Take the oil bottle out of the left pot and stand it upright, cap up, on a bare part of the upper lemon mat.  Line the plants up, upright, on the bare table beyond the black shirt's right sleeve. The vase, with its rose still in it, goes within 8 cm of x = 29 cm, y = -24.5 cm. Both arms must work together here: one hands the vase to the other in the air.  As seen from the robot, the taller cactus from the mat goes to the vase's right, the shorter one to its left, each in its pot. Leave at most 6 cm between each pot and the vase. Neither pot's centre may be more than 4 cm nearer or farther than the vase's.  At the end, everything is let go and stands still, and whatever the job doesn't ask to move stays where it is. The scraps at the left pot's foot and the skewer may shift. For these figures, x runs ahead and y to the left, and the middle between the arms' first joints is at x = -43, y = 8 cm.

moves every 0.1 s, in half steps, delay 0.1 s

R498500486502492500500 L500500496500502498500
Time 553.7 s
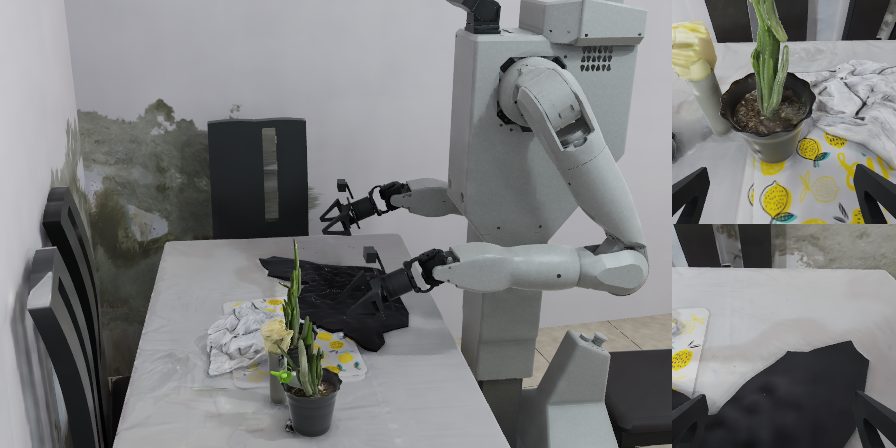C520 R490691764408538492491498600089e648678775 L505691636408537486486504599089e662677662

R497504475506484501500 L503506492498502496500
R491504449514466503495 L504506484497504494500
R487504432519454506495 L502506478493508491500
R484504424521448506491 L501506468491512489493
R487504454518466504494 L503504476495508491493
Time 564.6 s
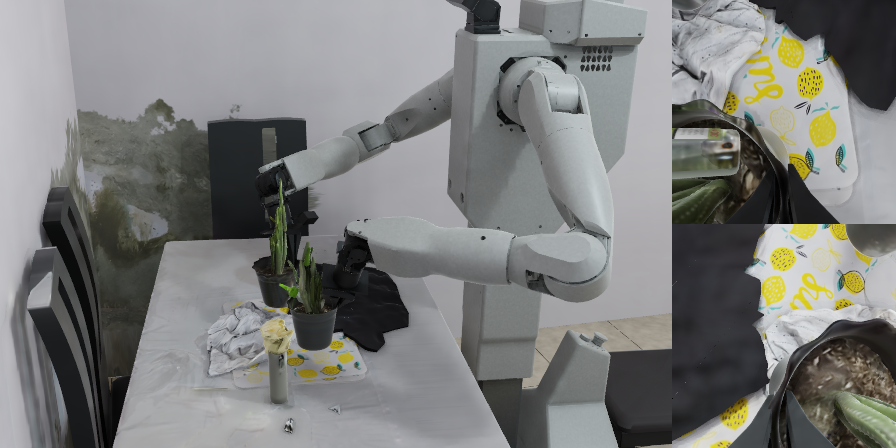C520 R473692696526585454437478425007e528644806 L500694644480588543598520504008e609644574

R453474581493524505493 L424462570503522512493
R464474552493516505493 L430462555501518512493
R460472570493522505493e527494549 L427466565501520510493
R467472549496516504493e519496530 L437466558503516508493
R456474570493522505493 L428466575503520508493
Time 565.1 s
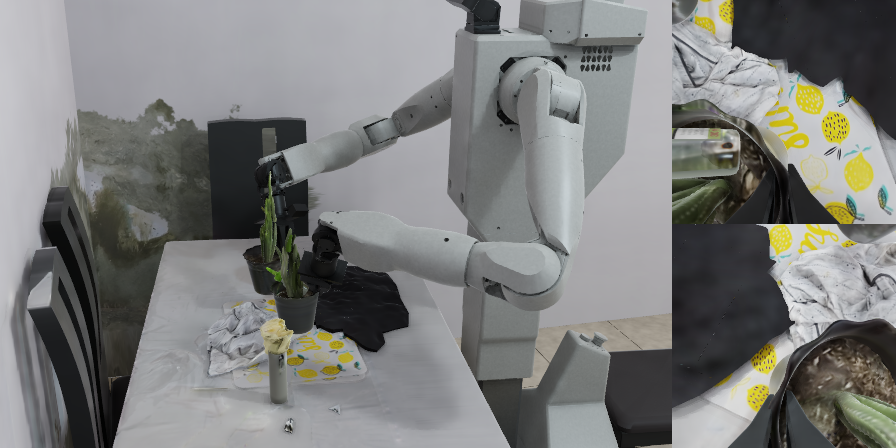C520 R466692715518585451426478436007e533643818 L489694660488587547597521486008e592653584

R466476551494514503493 L441466558503518510493
R454472573493522505493 L428466573503522510493
R460470552495516506493 L442464556503516508493
R452470575493524505493 L425468578503522508493
R442470604493532505493 L412464609505532509493
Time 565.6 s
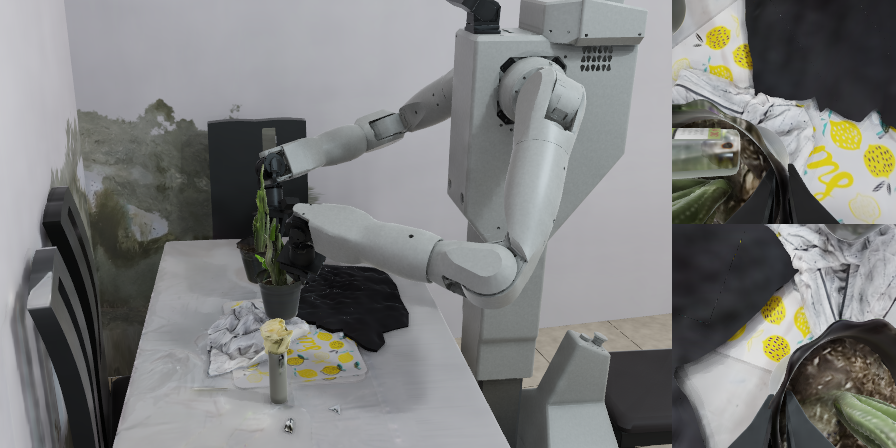C520 R460693731510586449418479447007e539641827 L479694675496587549593521469008e575657597

R434472630493538505493 L396468630503538508493e363492612
R429478653499538506493 L389458651507542509493e354478627
R428476649497538506493e535480546 L384452659507544509493e348462639
R431474639497538506493e532486538 L380454658505546507493e349446651
R436474630495536506493 L380456664505548507493e349428669
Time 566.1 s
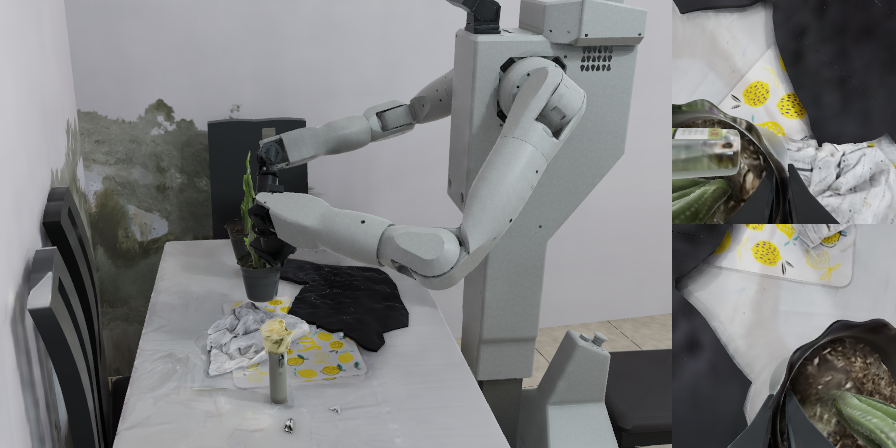C520 R448693764494586449406478474007e548636839 L464695699510587548580522445008e552655618

R443492615495530506493 L384472666505546507493e362422680
R442502608495528506493 L387484671505544507493e370412697
R444524591495520508493 L400512662506538505493e392416702
R447540577495514508493 L411540655506532505493e409416709
R454544551495508508493 L425556637506524505493e430422702
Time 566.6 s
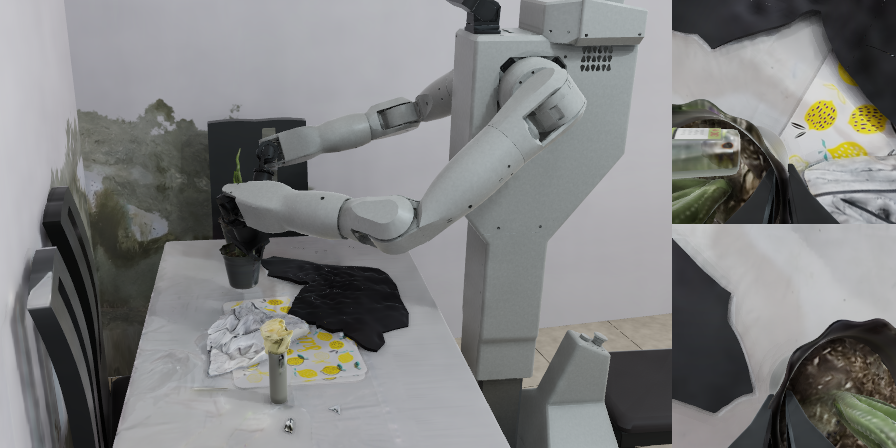C520 R438701791484586451402479495007e551635842 L449698720520587545566522428008e533646644

R461542526495504508493 L437566618506520505493e444420701
R470522497495502508493 L454556592506514505493e460432667
R473510489495502508493 L467544567506510503493e474444632
R485508490 L479522548506506503493e482458591
R500500500500500500493 L500500500500500500493
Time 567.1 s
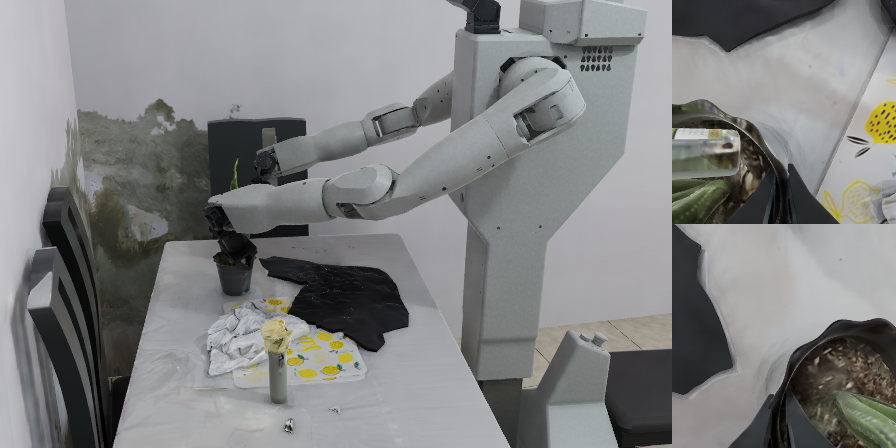C520 R434710797480584450403476497007e549638838 L442709733524587543557523421008e526638668

R500500500 L500500500500500500493
L501484492
L498482498
L494488499
L492488501
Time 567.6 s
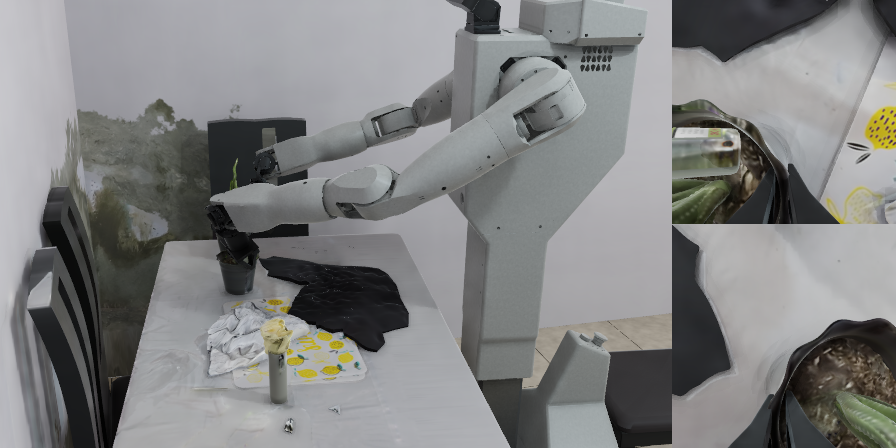C520 R433710797480584450403475497007e549639838 L443710733526587542555523419008e526638668

L492488501
L492488503
L494490503
L495492506
L495492508
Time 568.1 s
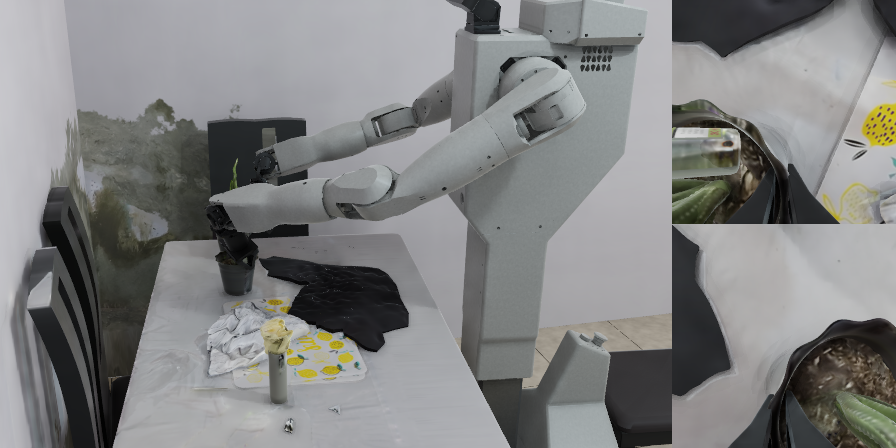C520 R433710797480584450403475497007e549639838 L443709733525587542556522420008e526638667

L497494506
L497494506
L497496506
L498498502
L500498502
hold
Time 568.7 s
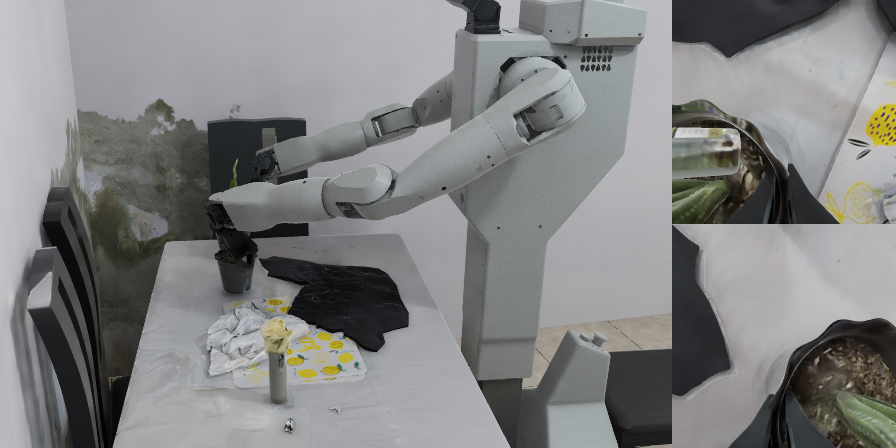C520 R433710797480584450403475497007e549639838 L442709733525587542556522421008e526638668

hold
hold
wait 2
L498502502
L495504506502500500493
L491506513
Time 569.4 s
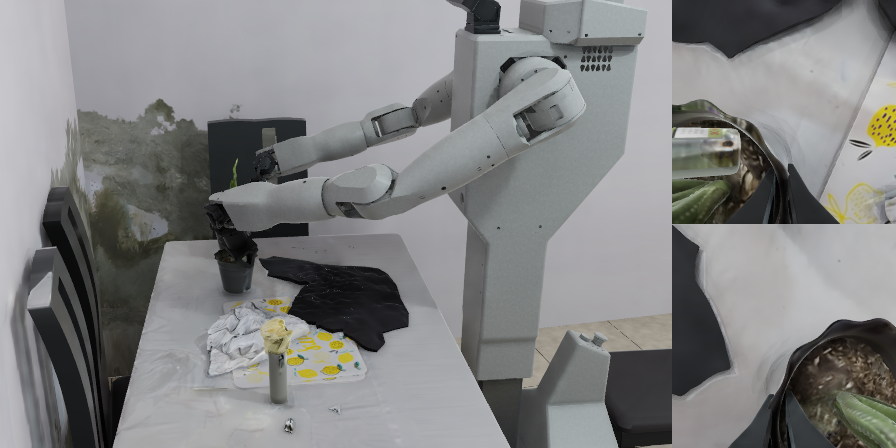C520 R433710797480584450403475497007e549639838 L442709733525587543557523421008e525637668

L490506519506502503493
L492506517504504504493e495486526
L501510510
L502510500
L504510498
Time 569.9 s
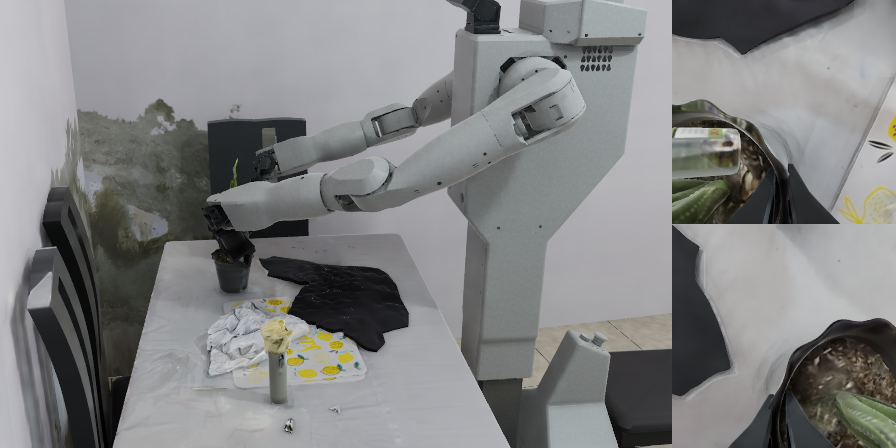C520 R433710797480584450403475497007e549639838 L440710736523586545557525422008e524635673

L504510498
L506510497
L506510497
L506510497
L506510497
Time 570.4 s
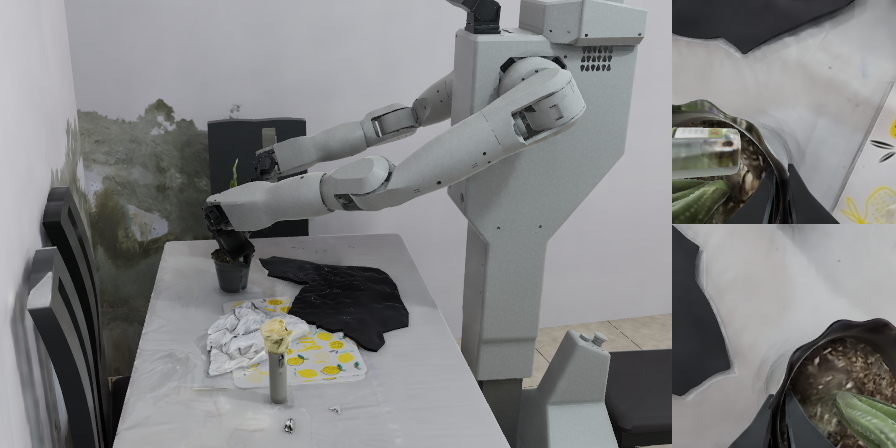C520 R433710797480584450403475497007e549639838 L439710736523586545557526422008e524634674

L506510497
L504510498
L504508498
L504506498
L502504498
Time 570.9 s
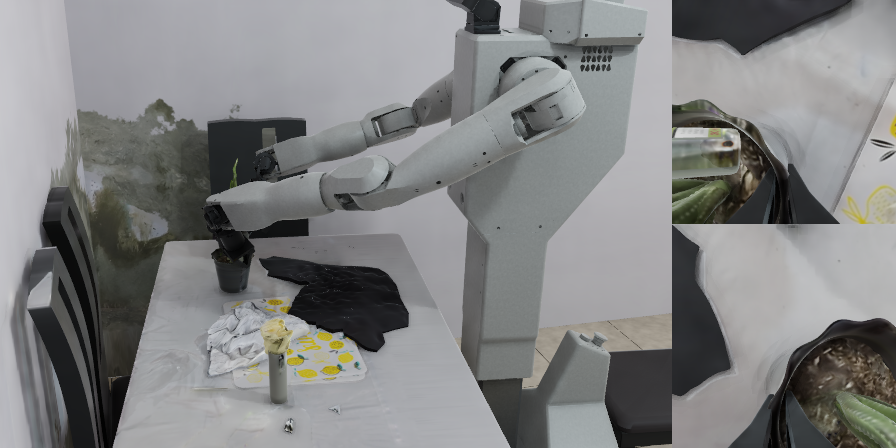C520 R433710797480584450403475497007e549639838 L440710736523586545556526421008e524634674

hold
hold
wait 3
R500500500498500500521 L500502498500500500521
R500500500498500500521 L500502498500500500521
R500500500498500500517 L502502496498500498518
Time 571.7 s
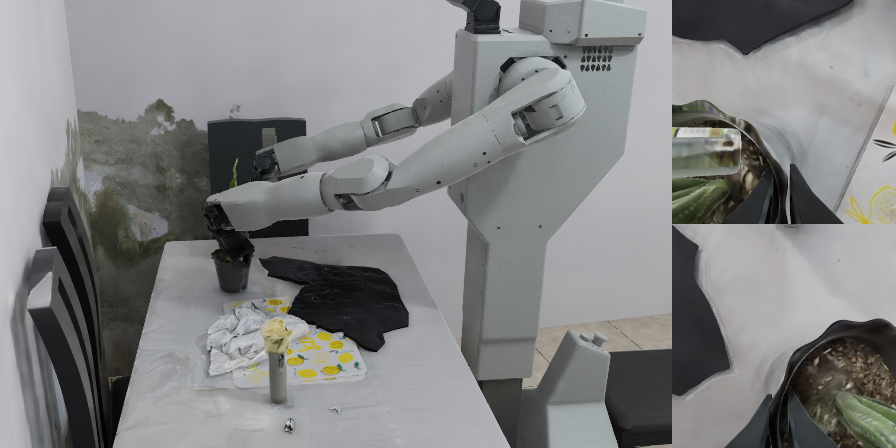C520 R433710797480584450403475497017e549639838 L439710737523586546556527422018e524634674

L503504494
R498496498
hold
hold
R502490504 L497488490
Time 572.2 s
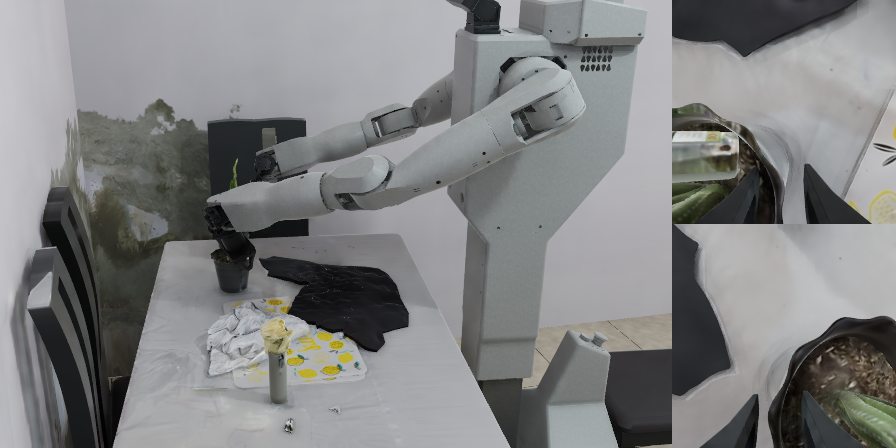C520 R433710797480584450403475498026e549639838 L440710737524586546557526422027e524634674

R503482508 L494476485
R508464521 L487452470502496500500
R511450531 L481438454502494500500
R512444536496508500500 L491446431510478503500
R515448530492514497500 L506470422512470503500
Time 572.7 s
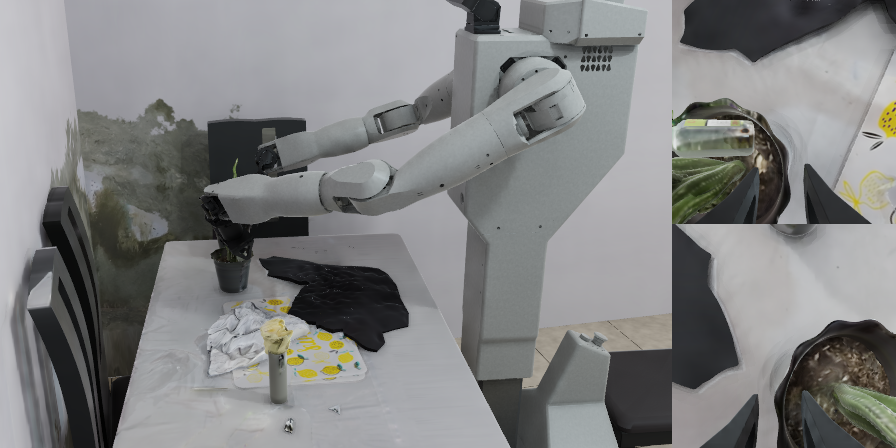C520 R435704799480583448403476498026e551637841 L438700733523585548556528422027e525636664

R514474516494510495500 L518488429512470501500e540550368
R517490496487518493500 L532506427514468500507e556558369
R511496489488514495500 L532510431512466499507e561554384
R520502480485518492500 L534510429516462500500e575558385
R513500489491514493500 L531510437514468500500
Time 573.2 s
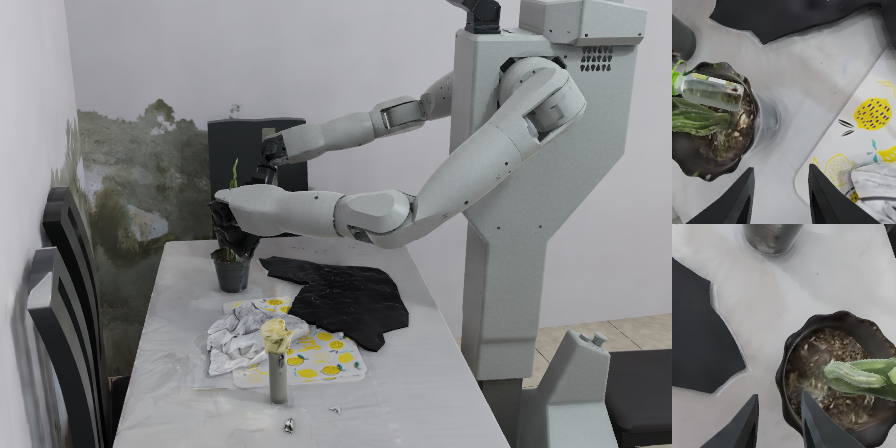C520 R437698800476579443403481514026e556635846 L441695721508579561571538441033e534645639

R518496484483522490500 L535516433516466500500
R511496491488516495500 L528512447512472499500
R518498486485522492500 L538510446516470500500
R513502491491516493500 L527514451510474499500
R520502480483522490500 L532508445514468501508
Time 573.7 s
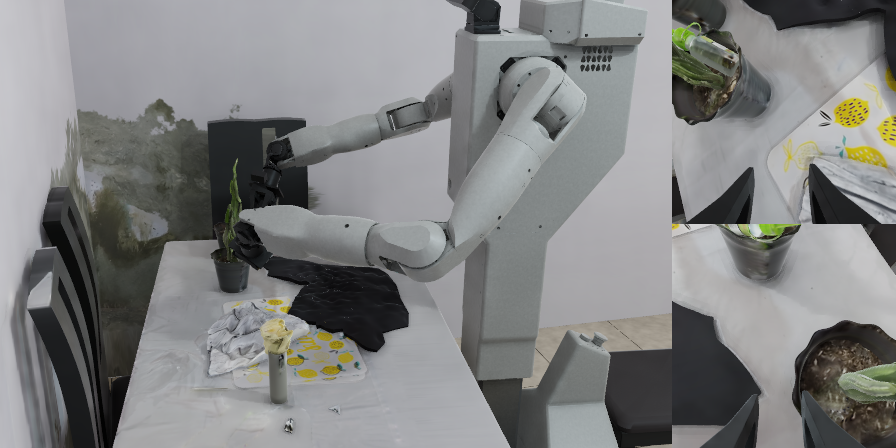C520 R440697795471573438406489532026e561636847 L448695708490569571582546467033e550655620

R511500487488514495500 L528518447510472499508
R518498482483520492500 L534510445516470500505
R513502487489514493500 L530516449512472497500
R520500482483522490500e534522500 L534514445514468498500
R514502485489516493500 L529514451510472499500
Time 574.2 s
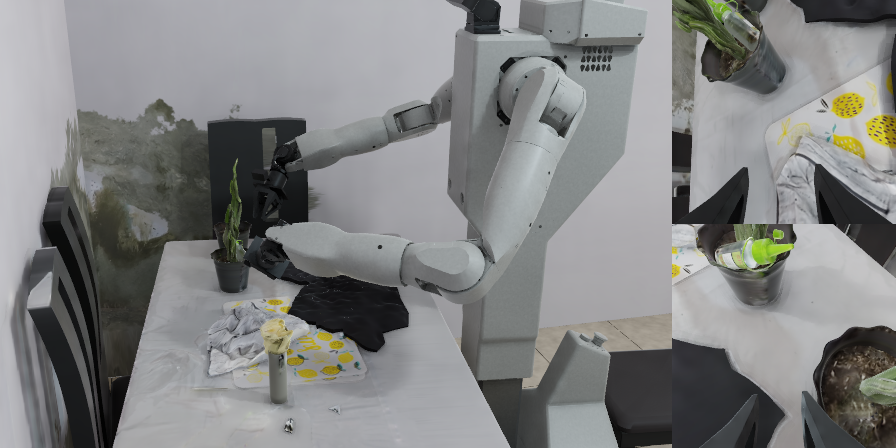C520 R442695792464566434412500548026e566639848 L453695696470559575586551494040e567661608

R519500476481524492500 L534512447514470500500
R520510478487514491500 L531514451512474497500
R525506471481518490505 L536514446514470498508
R512502485489516493505 L531514451512472499508e576518484
R518498478483522492500 L536514448514470500505e584518489
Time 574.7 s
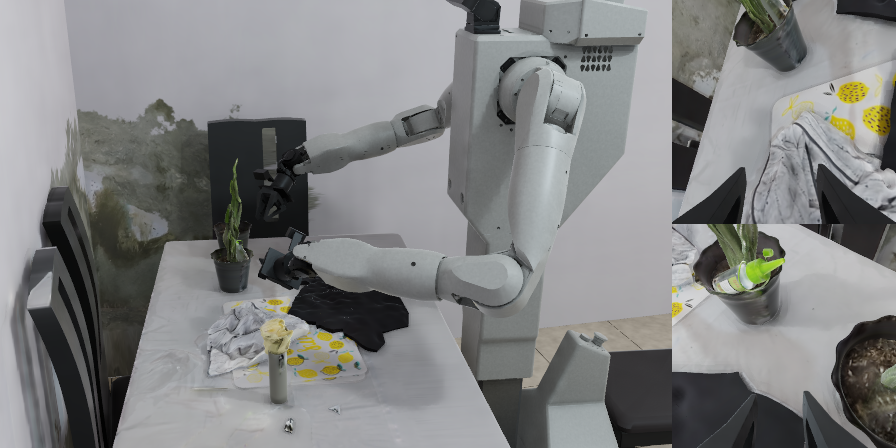C520 R444694788456559433422512562029e573643848 L459694685451548573583552521045e585664601

R516504482489514493500 L533518455512474497500
R523502472481520490500 L537520454515472496500
R516506480487514493500 L531516453512472497500
R521502474481520492500 L532510445514468500500
R516504480487514493500 L533516453512472497500
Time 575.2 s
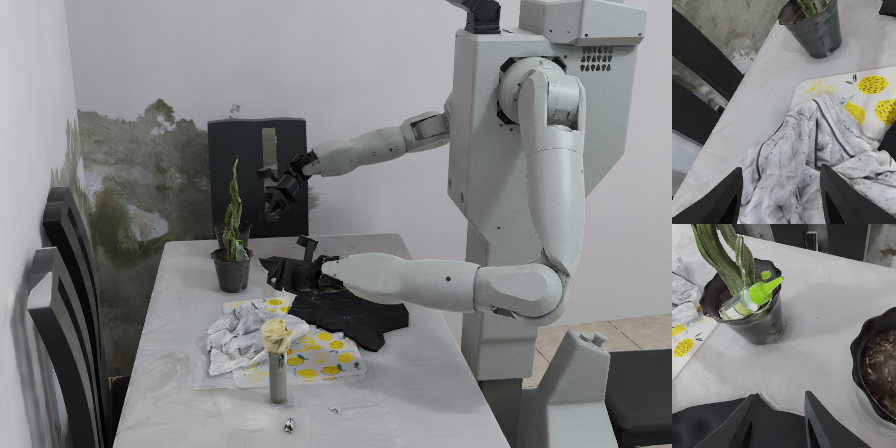C520 R446693785447553434435525572030e579647847 L465693673434538564573549547047e603667599

R521500470481520492500 L539518452514470498508
R514504479487514493500 L533516455512474497508
R519500470481520492500e540546466 L538516450516470498504
R516504478487514493500 L531516455514474498500
R519500470479520492500 L536512446516468500500
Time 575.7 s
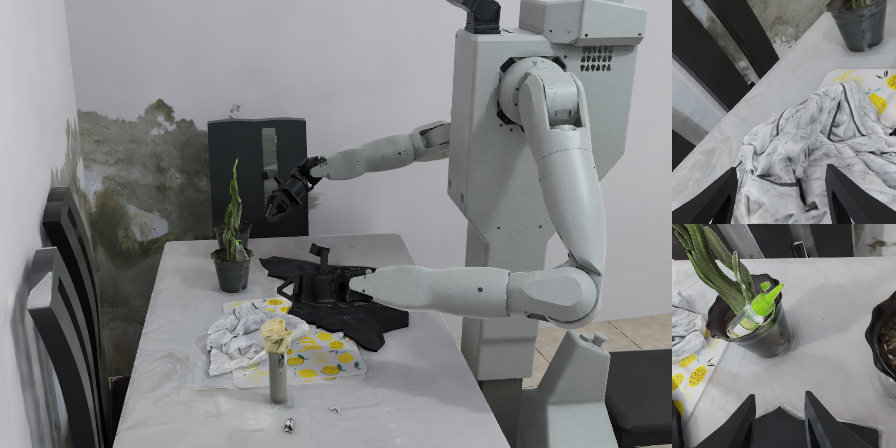C520 R448692781439548437450538577030e586654842 L471694660419529551558543569054e619669599

R519508474487512491500 L533516459514474498500
R517498474481522492500 L539514452518468498500
R512500479487514495500 L532514463514476498500
R517494470479520494500 L538512446518466500508
R517504476487514493500 L528514465512478499508e548512535
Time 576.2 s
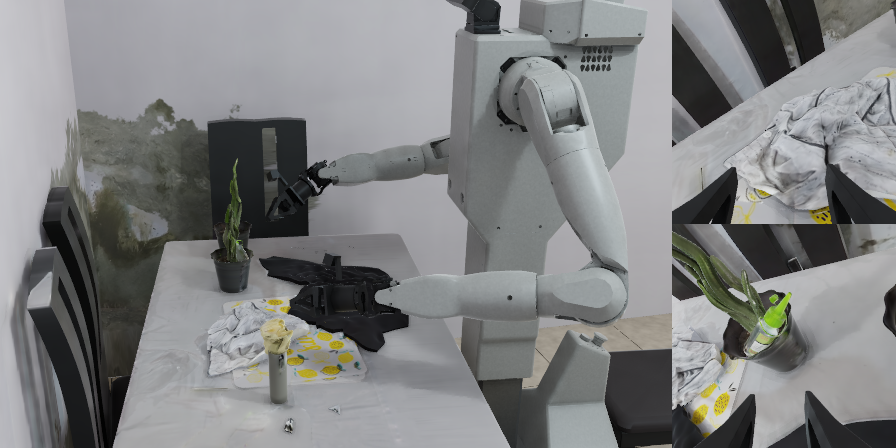C520 R451691776432543441465552578030e594663834 L478694647408522532538533587056e634670604

R519498476481522492500 L536510446518466502505e563516553
R520498462475530487505 L541522434524460503500
R516492462471532489505 L543528414528452503500
R516500460477520491500 L531532455516474498500
R499506468479520492500 L519538456516478500500
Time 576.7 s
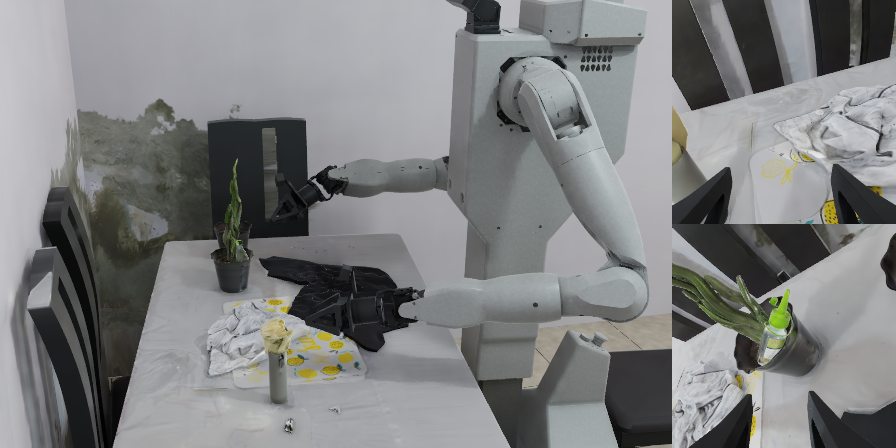C520 R454691770423540450487567573034e601673821 L486696630401516504507518598061e646673615

R480506478479528492500 L513544433518472504500
R462504476478526496500e486540410 L509554413518464504500
R455508465480520496500 L508570424516470500500
R456514475487516495500 L504564446514478500500
R460506482488514497500 L501550452510482501500
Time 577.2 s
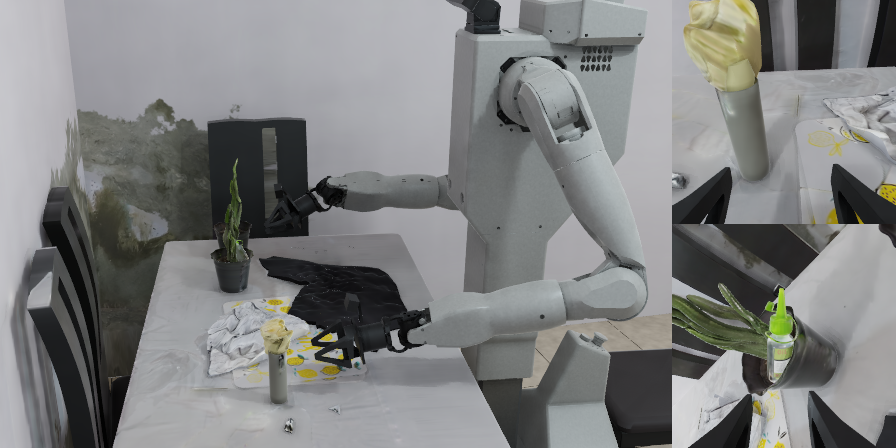C520 R449694764417538459505578562034e602681803 L489709614403516484485505599061e648676625

R471500489492508499500 L496526461506486503500
R479500494494506499500 L495514473506490503500e487510523
R488500497 L497508488504496502500e494508517
R494498497 L498504498
R498496500 L500504504
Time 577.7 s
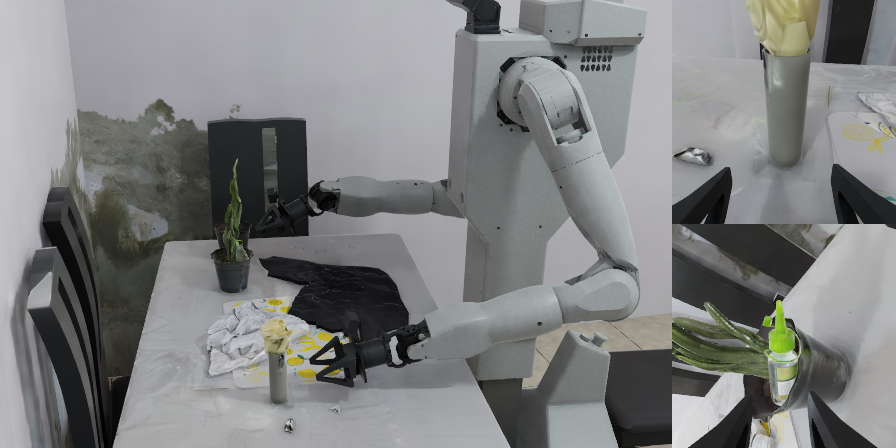C520 R444695762415537462510581558034e597683796 L489713607404515476476500597061e646679630

R498496502
R498496500
R498496500
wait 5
R490502499500498500500 L490504497
R478506498500494500500 L480510496
R454512495502490500500 L455518491
R437516491502486500500 L435524487
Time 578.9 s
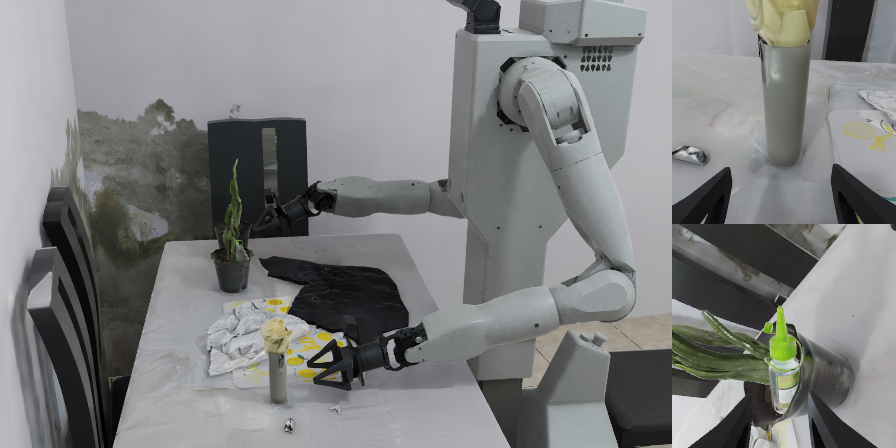C520 R441696761416537460509582557034e594683796 L486716606404516477476500597061e643680630

R435516491502492500500 L427518484
R441512490 L429508484
R460514484 L443504486
R470512481 L455502491
R481512488 L471502493
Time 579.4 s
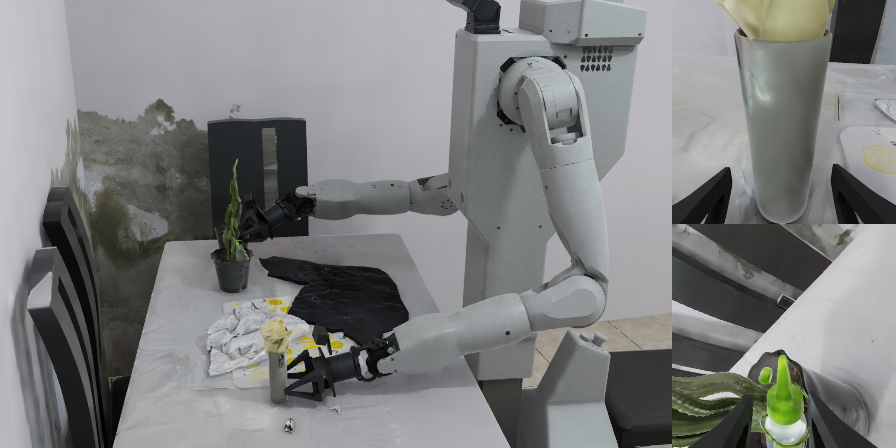C520 R428699758418537457506581558034e581681795 L471720603404515477476499597061e628683630

R487510493 L482502496
R494504497 L494504499
L498502502
R500500498500498500466 L502502502500500500460
R500500498500498500466 L502500502500500500460
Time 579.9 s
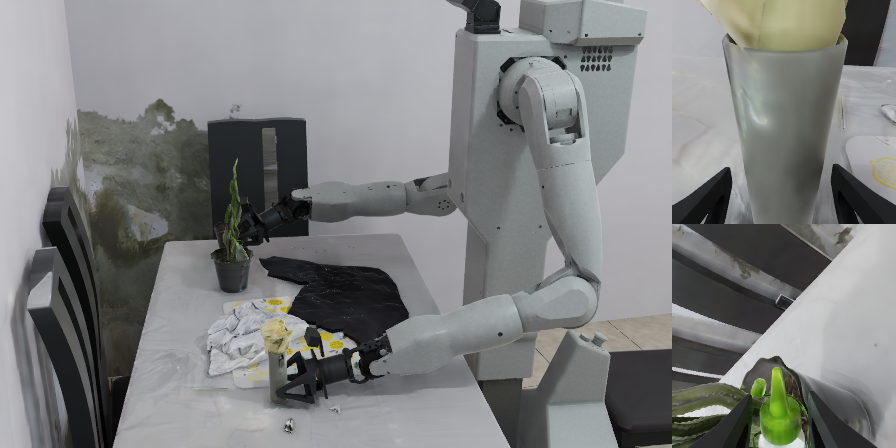C520 R426701757418537457506581558029e578681794 L468720602404515476476499597054e624683630

R500500498500498500476 L500500502500500500460
R500500500500500500476 L500502502500500498463
R500500500502500500477 L500502502500500498463
L502502500500500498463
hold
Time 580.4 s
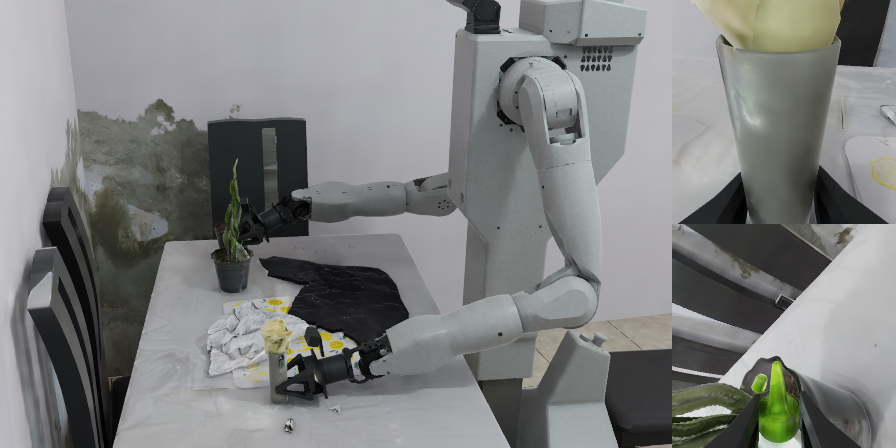C520 R426701757418537457506581558024e578681794 L468720602404515477476499597038e624683630

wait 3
R500494504
R499490506
R498476516
R498464522
R518442534
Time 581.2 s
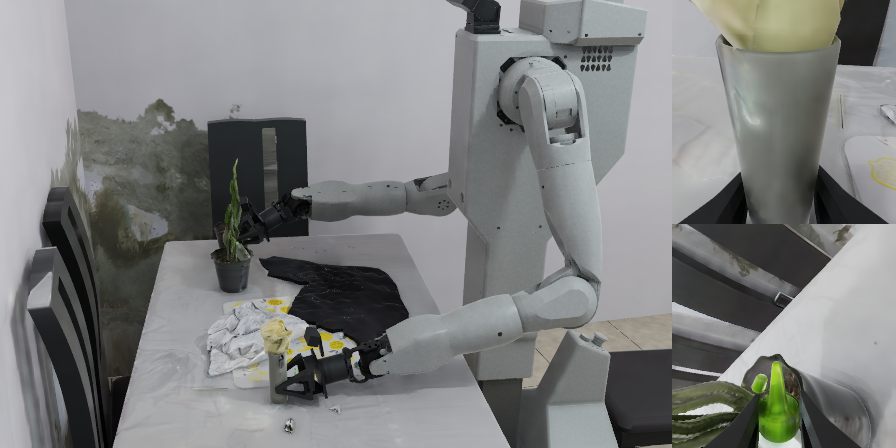C520 R426700757419538456506581559024e579681795 L468720602404515477476499597038e624683630

R542432543
R562438519501496506490
R573460492505494507490
R577484440513488513490
R575498403516484522490
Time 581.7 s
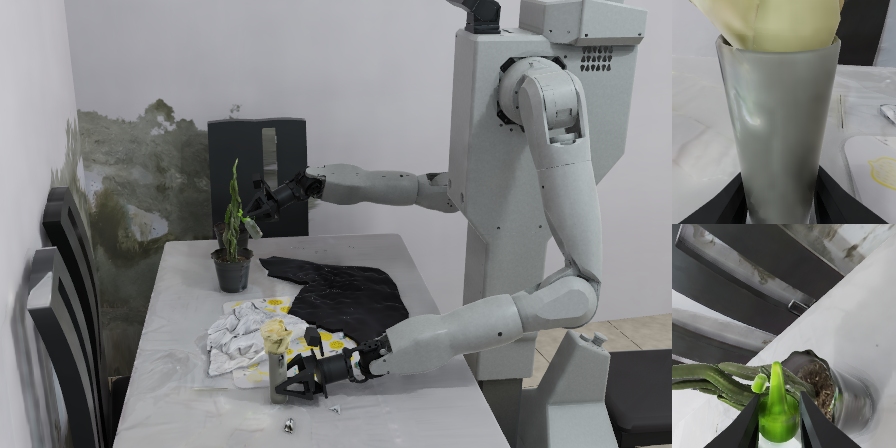C520 R436684761417535456501579562024e587681800 L468720602404515477476499597038e624683630

R573512379518482524490e558510488
R571514381520484524490e552510483
R569508381519484526490
R569504379519482528490
R567504382519484528490
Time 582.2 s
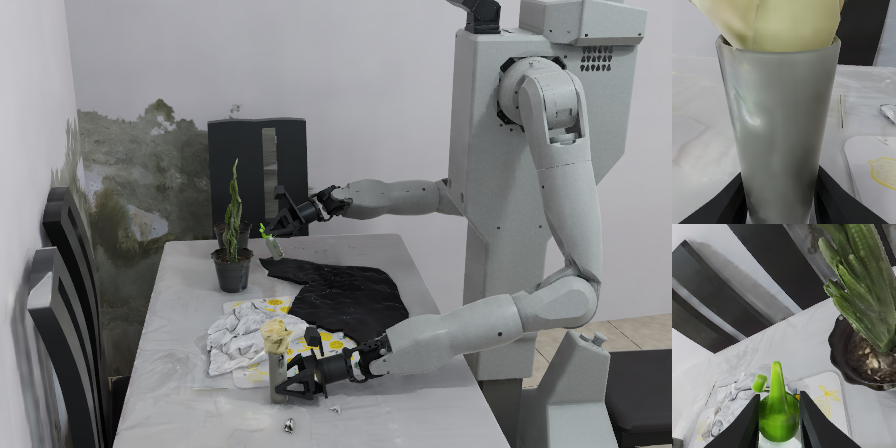C520 R453686731418525448474564572024e599683799 L468720602404515477476499597038e624683630

R565506386519484526490
R565506384519482526490
R565502384519482526490e513508473
R563502384519484528490e510510467
R559498382517486528490
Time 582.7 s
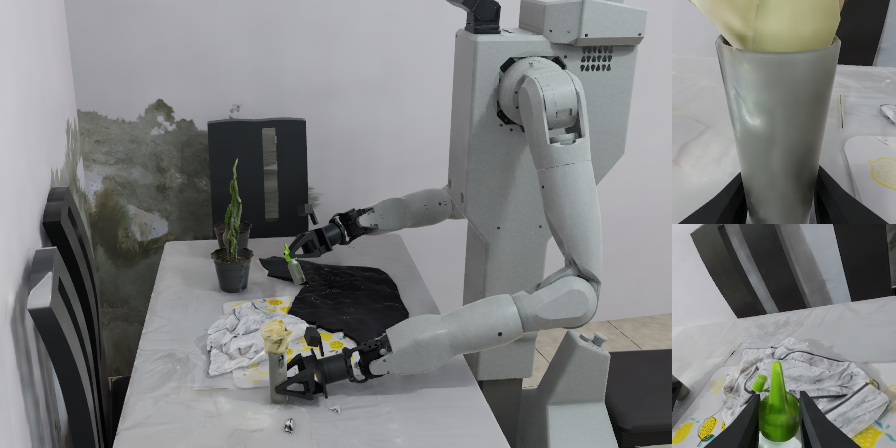C520 R470688701422516439449540576024e602684796 L468720602404515477476499597038e624683630

R564502372517482526490
R559502380519484526490
R552504387519486526490
R548506389517486526490
R537524397510488519490e492510443
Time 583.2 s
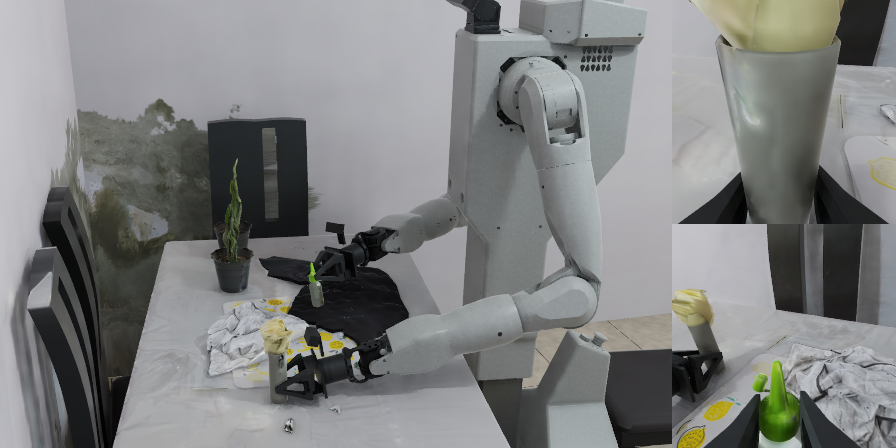C520 R487690671429510430431512572024e600685788 L468720602404515477476499597038e624683630

R526542410507492513490e497510435
R512564425
R514576429
R501564454
R497548475
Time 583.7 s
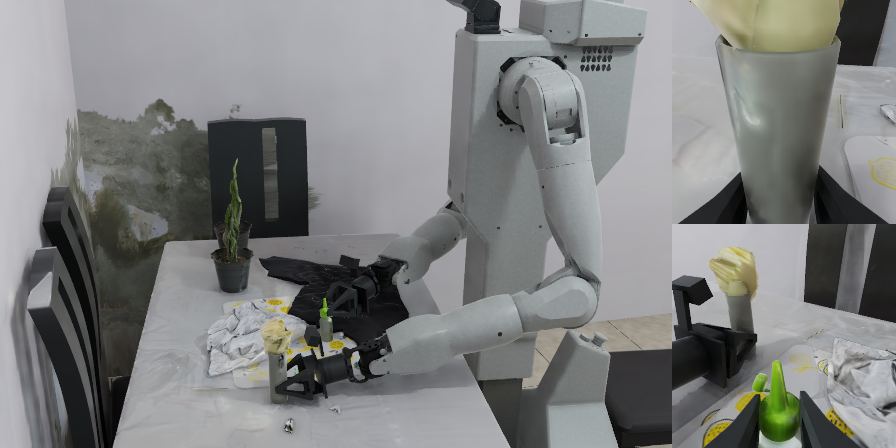C520 R493704651432508427427503568024e599687776 L468720602404515477476499597038e624683630

R497532492
R496524498
R498516500
R498514500
R498510500
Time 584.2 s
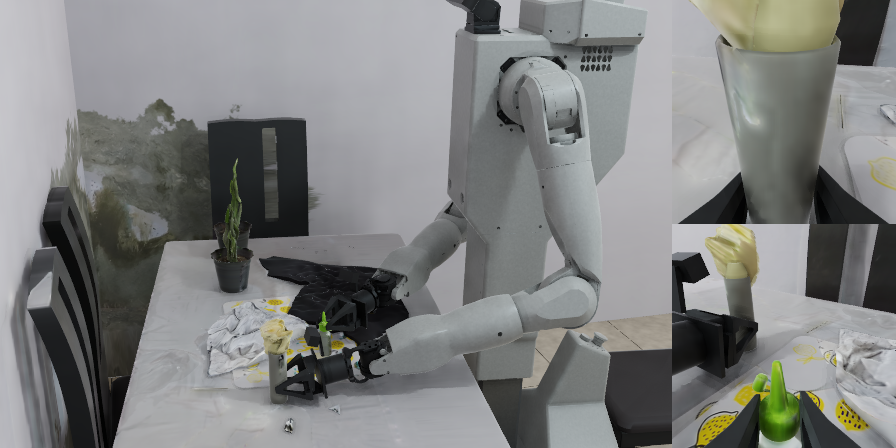C520 R493709649432506427427503568024e598687772 L468720602404515477476499597038e624683630

R500510502
R502510502
R502510502
R502510502
R500508502
R500508502
R500508502
R500508502
R500506500
R502504500
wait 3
R500502500500500498527
R500502500500500498527
R502502500500500500524
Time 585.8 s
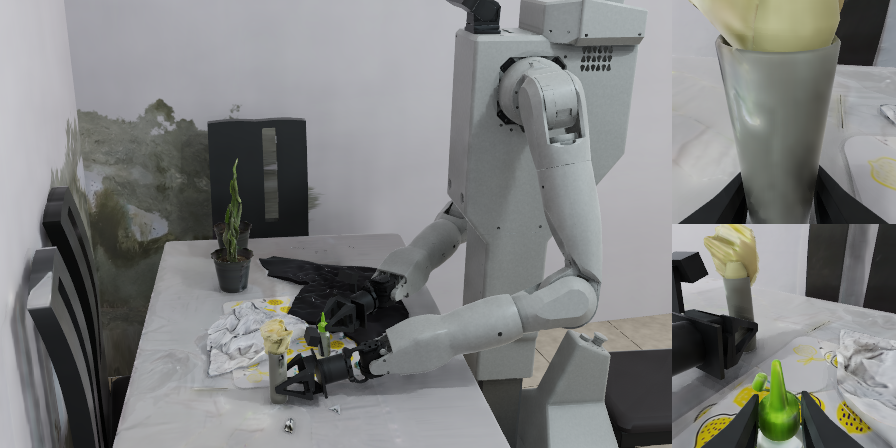C520 R492711648432507427427503569035e597687771 L468720602404515477476499597038e624683630

R500486498496500504505
R498484498
R496490500
R498492500
R507492509 L498490500
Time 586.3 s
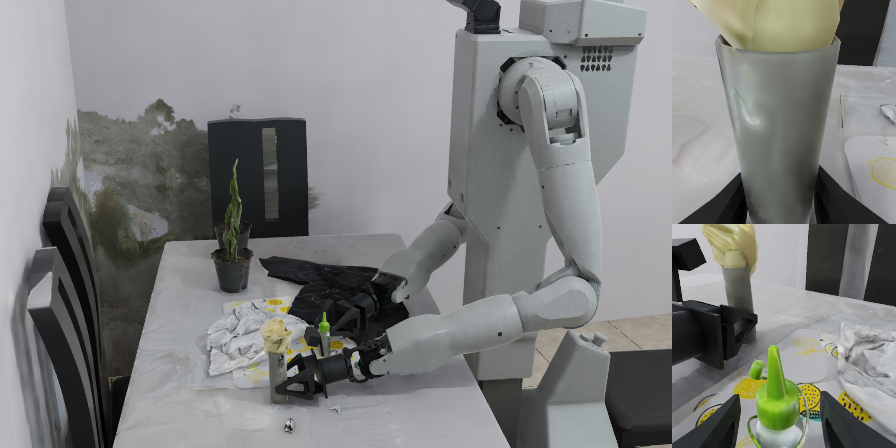C520 R493712649432508427427504569049e598687772 L468720602404515477476499597038e625683630

R518492518 L500480500
R540492542 L500454504
R555496564 L500430504
R537482590504492498500 L496400522500508504490
R507472607506484497500 L493382544498516504490
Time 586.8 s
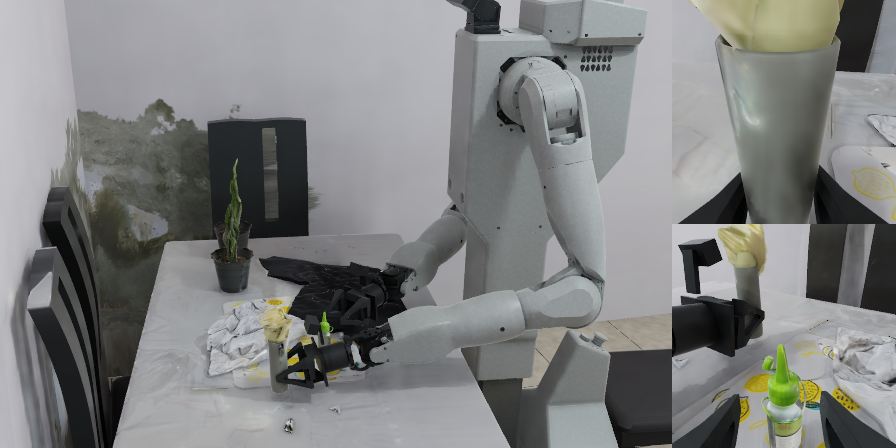C520 R500707656433506426426504567049e602687780 L468713605404518478477499597038e627682629

R465450621508480501505 L490382571497526506490
R460458588506488503505 L495428550500520504490
R461456582506484503500 L498444558500522502490
R481470546502488500500e485486543 L500468536500514500490
R470458569504484500500e476476558 L500468576500532502490
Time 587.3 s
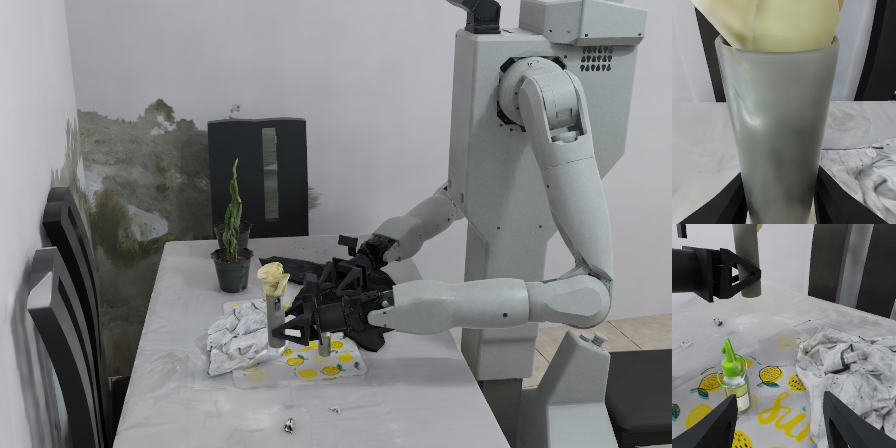C520 R495698677444509418417503556053e598681802 L467693617402516494494500600038e629680622

R455450600506478501500 L500476611500546502490
R451440621508474501505 L499482637500560502490e482486464
R433432636510476503505 L497482638500560504490e465490468
R438432624510476503506 L494484632500558504490
R445436615510476503500 L496484632499560506490
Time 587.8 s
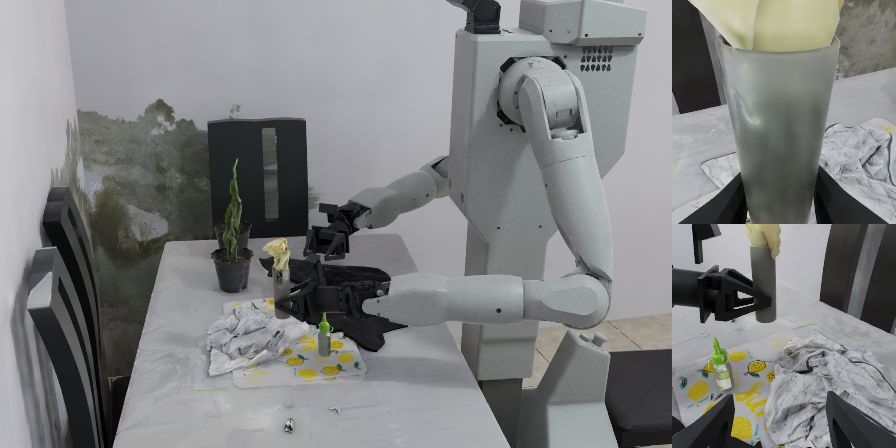C520 R486685701462513408408502538057e589672821 L469692649409518538539498592038e625678616

R456448594508480501500 L492478630499560508490
R461460578506484501500e468464537 L490476630501560508490
R472478555504490500500e482480520 L487472625501556508490
R484488533 L485472621501554508490
R497498512 L485474603501546508490
